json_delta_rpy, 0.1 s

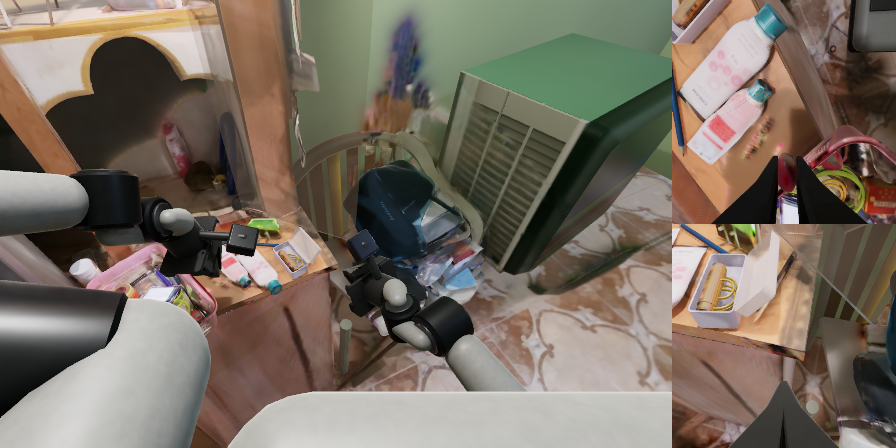R 454 43 33, 68 54 -50, 63 -78 0, 0. L 412 280 106, 14 -13 -98, -99 3 -14, 11. Base. Camera 66 61 581, 69 1 -72, 0 -100 -1

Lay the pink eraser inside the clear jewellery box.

{"left": {"position": {"x": 13.5, "y": -14.5, "z": 1.3}, "rotation": {"roll": 0.4, "pitch": -0.9, "yaw": -6.2}, "grip": 0.05}}
